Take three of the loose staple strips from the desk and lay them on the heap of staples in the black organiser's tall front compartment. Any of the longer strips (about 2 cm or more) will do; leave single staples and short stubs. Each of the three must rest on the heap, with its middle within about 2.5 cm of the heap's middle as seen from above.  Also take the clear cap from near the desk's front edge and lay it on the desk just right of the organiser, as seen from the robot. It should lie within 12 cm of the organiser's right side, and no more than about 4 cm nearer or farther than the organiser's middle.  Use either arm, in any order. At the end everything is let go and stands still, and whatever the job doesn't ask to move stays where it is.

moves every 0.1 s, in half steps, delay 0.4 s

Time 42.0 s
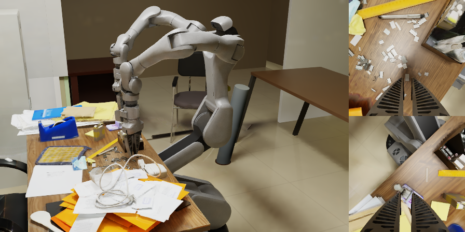C521 R426684755500600501460501408027e470570821 L450704652500600500564500577019e502559633 E500527

hold
hold
hold
L500508500
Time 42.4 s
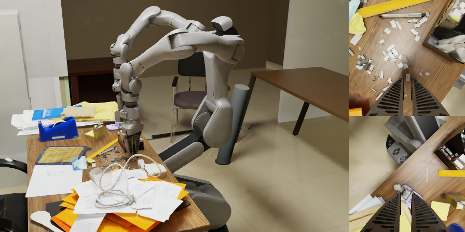C521 R426684755500600501460501408027e470570821 L449704651500600500564500577019e502560633 E500527

L500516500
L500522500500498500500
L501522498
L502518501
L501514503
L500512500
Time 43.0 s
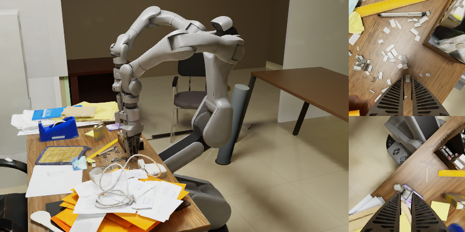C521 R426684755500600501460501408027e470570821 L449706651500600500563500577019e501561632 E500527

L500510500
L500504500
hold
hold
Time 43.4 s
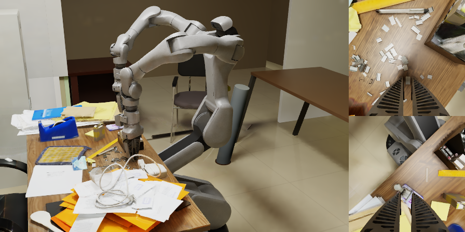C521 R426684755500600501460501408027e470570821 L449709651500600500563500578019e501563633 E500527

hold
L499500497500500500490
L499500497500500500490
L500500500500500500494
hold
